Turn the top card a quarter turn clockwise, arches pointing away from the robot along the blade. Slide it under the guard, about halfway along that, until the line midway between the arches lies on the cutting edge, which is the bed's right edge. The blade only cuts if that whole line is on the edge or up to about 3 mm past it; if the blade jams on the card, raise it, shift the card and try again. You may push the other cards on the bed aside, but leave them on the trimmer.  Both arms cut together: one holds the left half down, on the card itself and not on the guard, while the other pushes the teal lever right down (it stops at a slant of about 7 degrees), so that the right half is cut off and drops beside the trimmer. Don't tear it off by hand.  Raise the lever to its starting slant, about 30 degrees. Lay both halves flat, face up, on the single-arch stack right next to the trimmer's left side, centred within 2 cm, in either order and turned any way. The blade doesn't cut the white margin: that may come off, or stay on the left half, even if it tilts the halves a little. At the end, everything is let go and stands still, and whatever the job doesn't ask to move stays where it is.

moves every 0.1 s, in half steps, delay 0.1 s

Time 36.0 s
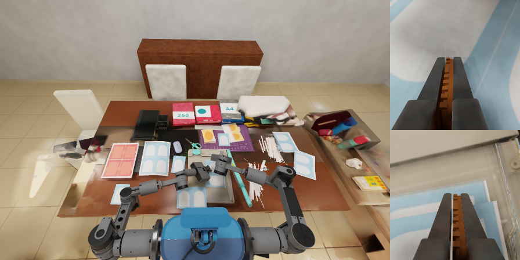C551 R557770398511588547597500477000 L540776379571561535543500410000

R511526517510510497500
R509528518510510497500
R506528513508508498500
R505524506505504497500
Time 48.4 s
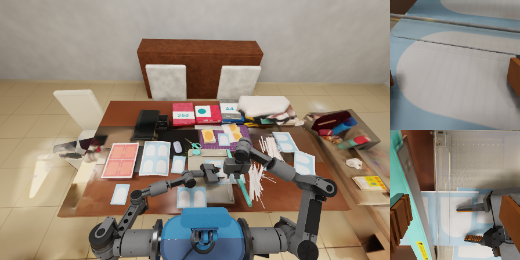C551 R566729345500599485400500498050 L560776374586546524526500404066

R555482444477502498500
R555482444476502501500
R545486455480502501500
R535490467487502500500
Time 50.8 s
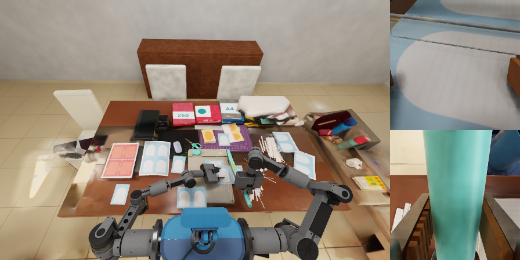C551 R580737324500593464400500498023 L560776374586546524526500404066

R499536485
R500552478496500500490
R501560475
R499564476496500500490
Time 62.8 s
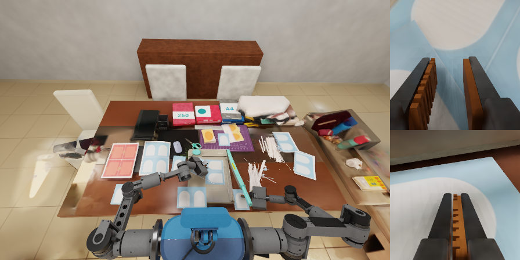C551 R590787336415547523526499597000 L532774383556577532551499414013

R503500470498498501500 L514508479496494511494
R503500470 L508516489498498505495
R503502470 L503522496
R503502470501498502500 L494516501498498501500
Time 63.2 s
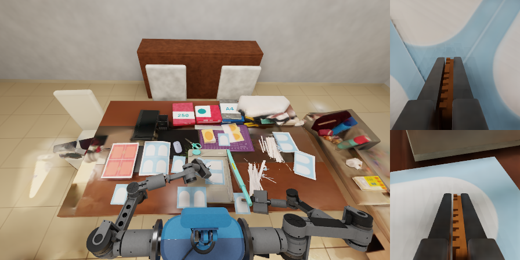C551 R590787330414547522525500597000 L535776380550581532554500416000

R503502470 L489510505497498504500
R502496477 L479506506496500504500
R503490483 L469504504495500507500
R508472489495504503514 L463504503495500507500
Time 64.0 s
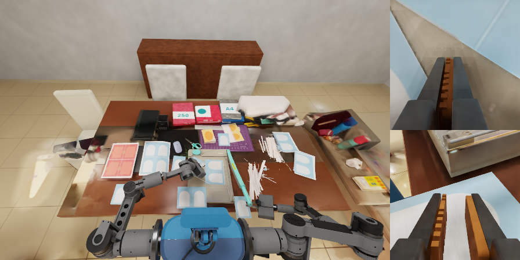C551 R595777321413542524534518592012 L524778381543586528554500416000

R541474466435554544511 L466498499
R536494455430558548510 L473498500
R530508449430560553508 L481498498
R528514448433558554510 L494484496
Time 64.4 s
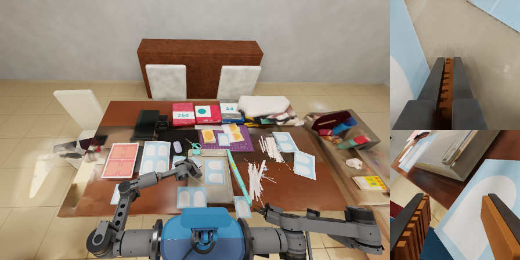C551 R603773314414528543549570552030 L518778380543586527554500416000

R529518445431560555508 L503472496
R524516450440552546507 L496464496494484492514
R521514456450544538505 L486460494489468483507
R513508476471526523500 L471470492485446470500
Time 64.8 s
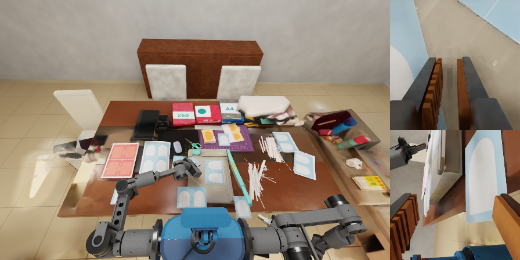C551 R608775303427523565526596495043 L516773379544585528561494421007

R504504489488510508500 L458480492481428458500
R501500497495504503500 L448484495479422454514
L448484490479420454515
L448486490478420455512
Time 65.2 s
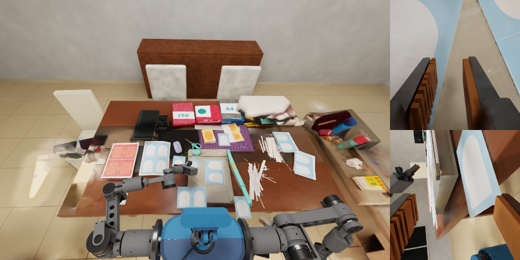C551 R610776301431524568518597484043 L507767377550575543586461468017

L448486490478420455508
L450486489478420455510
L450486489479420454508
L455494491484434463507
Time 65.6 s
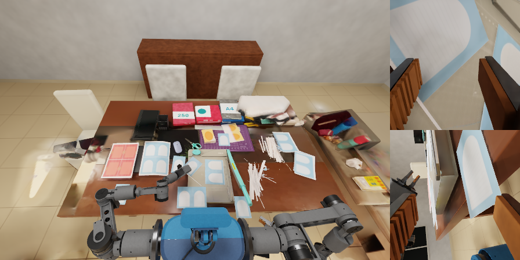C551 R610776301431524568518597484043 L496764375543568560567432529033

L461502493486446471506
L470516495492470484500
L483524497497492495500
L490518498
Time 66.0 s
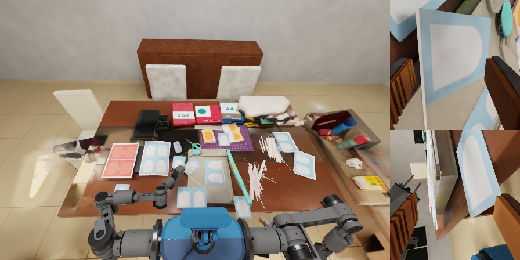C551 R610776301431524568518597484043 L489766374534566567541426553040

L496506500
hold
hold
hold
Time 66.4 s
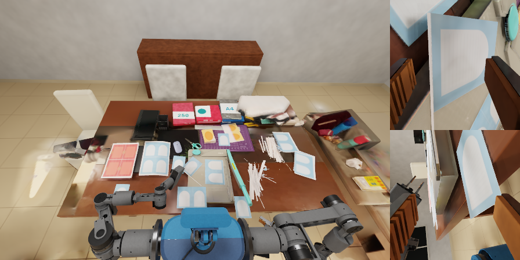C551 R610776301431524568518597484043 L488768374534567566540426554040

hold
R495512498505498506500 L503510505504500500500
R487522497510496511500 L504518512506500499500
R477540498515492517500 L506530521508502498500
R468554498521490523500 L511540530511502499500
R456544511516494519492 L515538530506502499500
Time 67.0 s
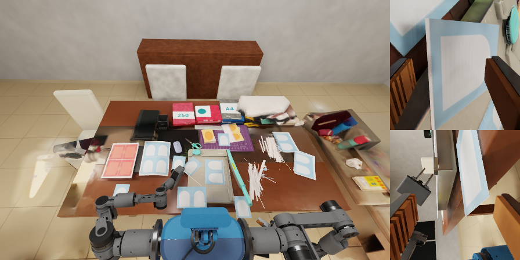C551 R607783300427512567510599493043 L488773378535562570540423549040

R454530523511496513492 L520530526504500498500
R460516531505498506489 L518522522
R462506535501500502491 L518518518
R471502530500500500486 L510508511500502500488
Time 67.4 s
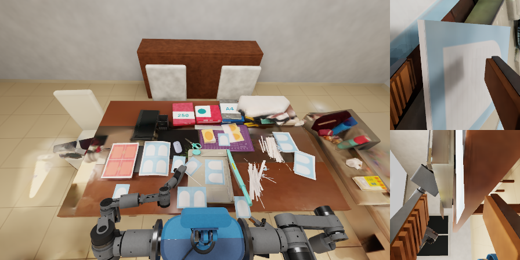C551 R598789305424502565502600499030 L492779383535560571539421547040

R479502524500500500487 L504498503500502500488
R487500515500500500487 L500488500502500499486
R493500508500500500490 L499480498502500499489
R497500504500500500495 L500472500504500498488
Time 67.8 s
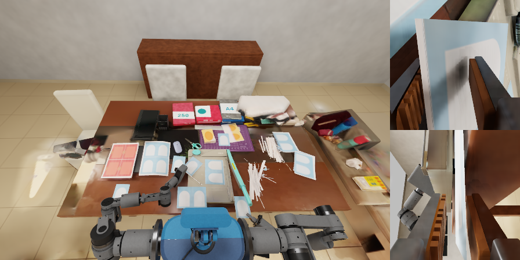C551 R594789309424502565502600499009 L493778383537560571539421546020

L502466504503500496490
R499498498500500500496 L505462506503500496492
R498498496 L506458508504500498494
R501486493 L506458513504500498491
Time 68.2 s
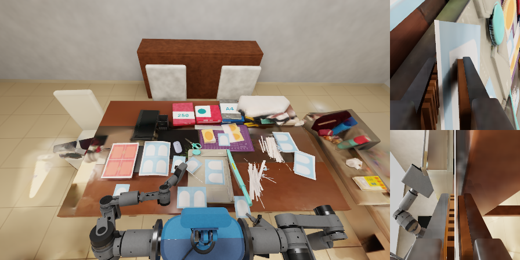C551 R594789310424502565502600499002 L494770384538557573538419544008

R500472491 L505458515503502496493
R501458493 L482468522504520496500
R502446495 L460478527504536496500
R503458496 L439488530501546493500
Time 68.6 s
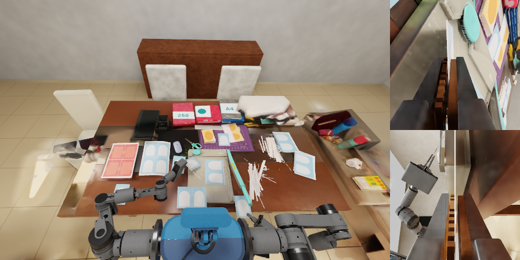C551 R593782308424502566501600499002 L493763388547554570540416538001

R502484499 L453496521499530494500
R502488499 L460504518496520497499
R500490500 L465498515501528497499
L456506520497522495499
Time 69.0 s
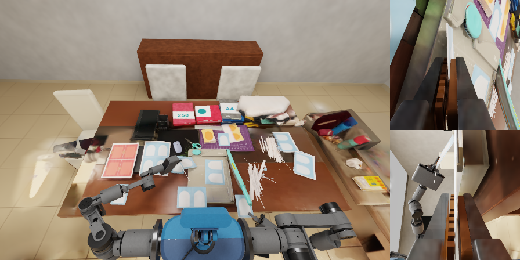C551 R594777308425502566502600499002 L483763392565553555548416525001

L461506515496520496499
L479488511498516492499
L469500513497520495499
L462496514499528494499
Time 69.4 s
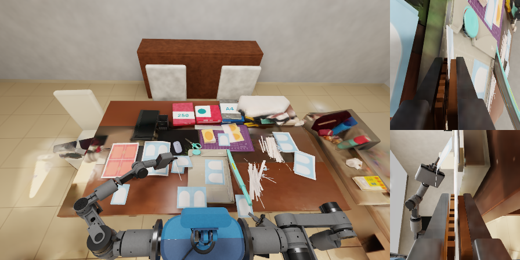C551 R594777308425502566502600499002 L475762396574551544549414516001

L456484520499538489499
L444490526499546489499
L455494522498530492499
L485494505497516495499
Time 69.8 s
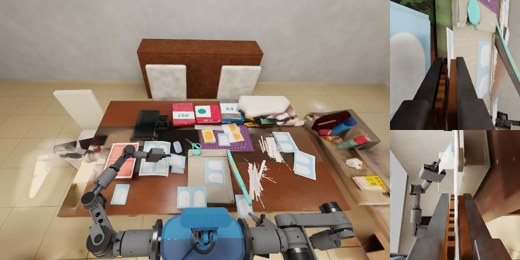C551 R594777308425502566502600499002 L464762400586547522548412501001

L493498504499506498499
hold
hold
hold
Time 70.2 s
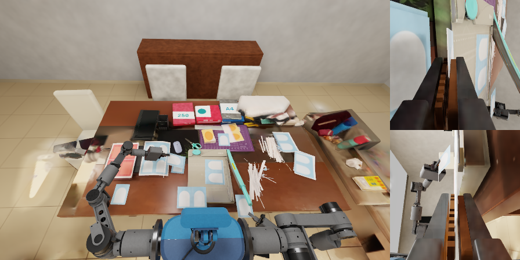C551 R594777308425502566502600499002 L463761401587546518546411500001

L496512502499500503499
L495524503500500504499
L493536504501500506499
L491546504501500506499
L498540501
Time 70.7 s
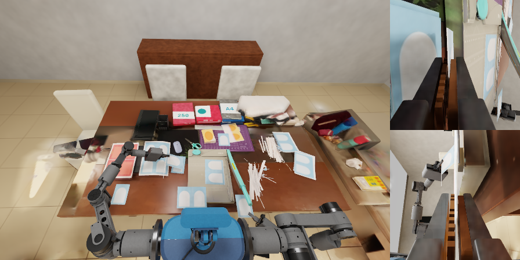C551 R594777308425502566502600499002 L462767402586549518549413499001

L504528500
L503518501499500503514
L503510501500500504506
L502508499499500507504
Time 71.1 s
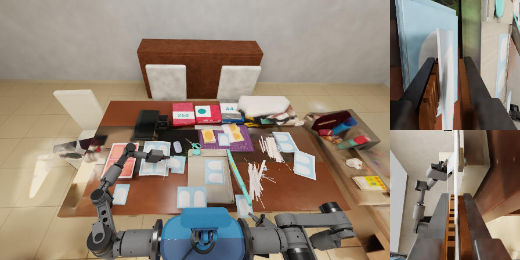C551 R594777308425502566502600499002 L462772402585550517551414499008

L500510500499500512505
R497498499501498502499 L500518500503500519508
R495496498504498503499 L500524500503500523507
R479482499507494510499 L500528500501500524509
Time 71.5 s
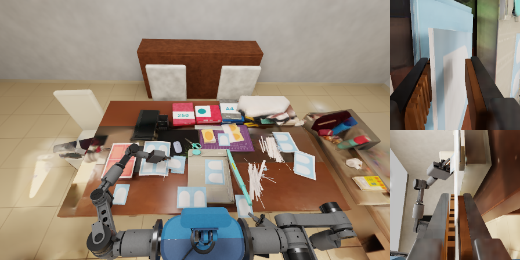C551 R593776308424501565501600500002 L462776401578560517561420499018

R465470502511490517499 L502530499500500527507
R440460510513490522499 L504524500501502529507
R420450518513490525499 L505516502503502528505
R406448527508494525499 L504508500503500523500
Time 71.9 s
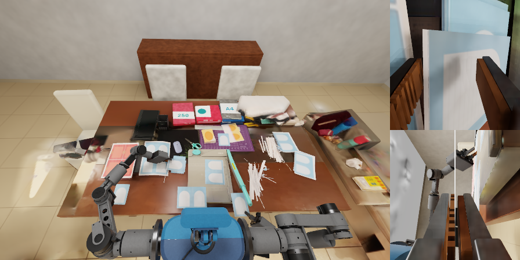C551 R584769309421486559488599508002 L462782402565574518575434500030

R398448533504498522499 L502502499501502520500
R397448536502500521499 L494494501501502511500
R397448536502500521499 L489488501
R400450541499498521499 L480474501499500498500
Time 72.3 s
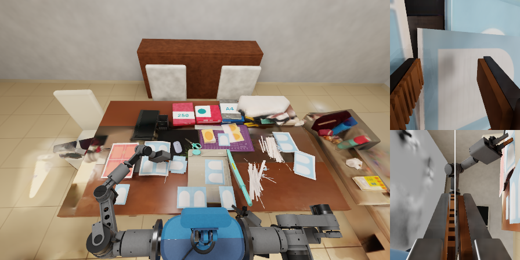C551 R562759316423471557472595510002 L462782402556581518582443498031

R403452547496498518499 L476460501499500494500
R406456554488498513499 L487444491499498489500
R408458562483496506499 L496432484497496486500
R409458568480496505499 L519424466496494482500
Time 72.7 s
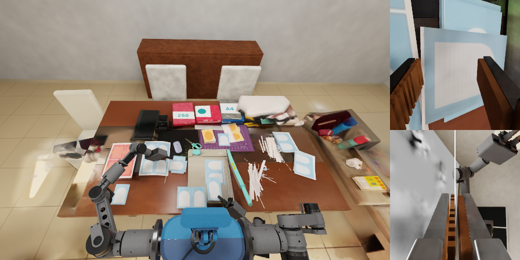C551 R541749327426467558462592504002 L459772400561577518579438500031

R412460571478496504499 L534422452493492481500
R414460570478496504499 L538420447493492481504
R412460571479496504499 L542418445492492479500
R417460566479496504499 L544418445492492479500
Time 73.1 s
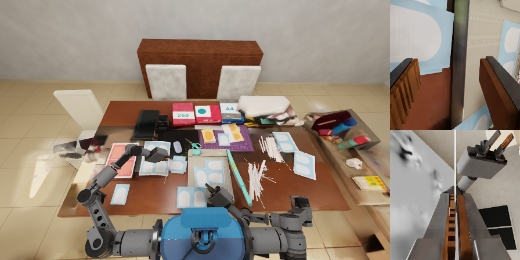C551 R522741343425475561460591488002 L467755390570569517569428508034

R420462560479496504499 L544416445493490481500
R439470544484496504499 L543418443493492481500
R459480530490496503499 L544418445493492481500
R480490514 L544418445493492481500
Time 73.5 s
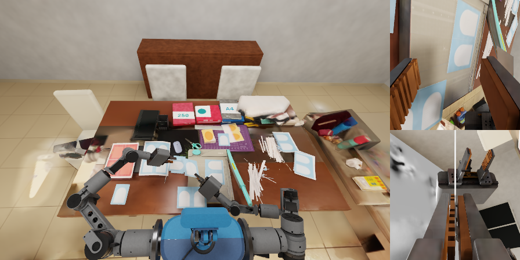C551 R508735354424481562458588475002 L477737377579559518556419517034

R495496503 L542420445493492481500
L536432455495492485500
L529446463496494488500
L515472481498498492500
